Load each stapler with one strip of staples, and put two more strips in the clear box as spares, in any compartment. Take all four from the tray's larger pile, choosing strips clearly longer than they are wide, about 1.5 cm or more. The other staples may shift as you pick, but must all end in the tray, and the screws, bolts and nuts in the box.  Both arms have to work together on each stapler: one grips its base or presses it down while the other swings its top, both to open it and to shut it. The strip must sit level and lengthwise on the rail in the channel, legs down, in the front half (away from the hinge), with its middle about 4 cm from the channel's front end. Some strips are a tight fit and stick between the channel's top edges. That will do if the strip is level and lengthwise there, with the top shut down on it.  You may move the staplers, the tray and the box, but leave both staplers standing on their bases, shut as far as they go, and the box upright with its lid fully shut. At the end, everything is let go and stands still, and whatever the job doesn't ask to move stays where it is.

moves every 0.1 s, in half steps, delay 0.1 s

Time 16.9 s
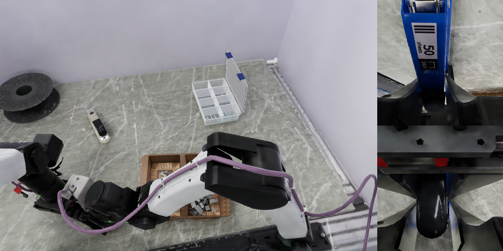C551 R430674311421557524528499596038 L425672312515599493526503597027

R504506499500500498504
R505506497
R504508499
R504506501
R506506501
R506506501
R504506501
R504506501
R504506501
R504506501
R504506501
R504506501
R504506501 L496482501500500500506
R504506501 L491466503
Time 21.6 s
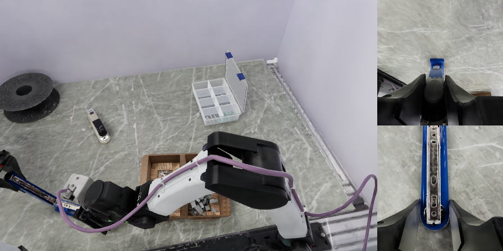C551 R430674311422558524529499596038 L380657325511599496526501596027

L509498493495498491504
L502500498495498491500
L502500498495498491500
L502498498495498491500
R500504502500500500515 L505494497497498493500
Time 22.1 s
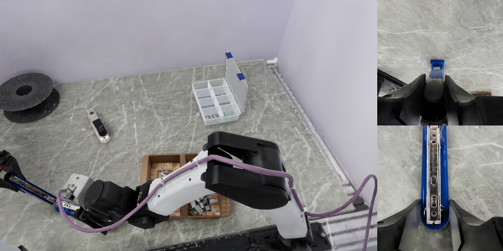C551 R430674311422558524529499596038 L380658325512599494527502596027

R500504502500500500515 L507492497497498493500
R500504502500500500513 L507492497499498494500
R501504504 L502488500
R501504506 L497486504
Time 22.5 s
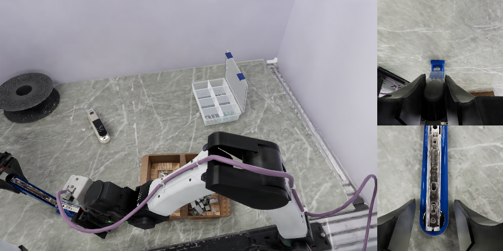C551 R430674310422558523527500596052 L381659324515598491527504596026

R501504506 L497486506
R501504508 L495488505504496501500
R514484502502504500507 L493490507506496503500
R527464496502504500507 L493490507506498503500
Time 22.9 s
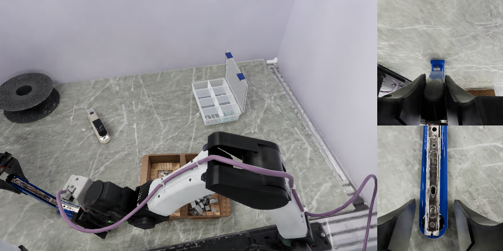C551 R430674310422558522527500596053 L382659324517598491528504596026

R542426493502502500507 L494492509506498503500
R545390495 L494492509506498503500
R541354495501506506500 L495494507505498505500
R527322496501508516500 L495496505
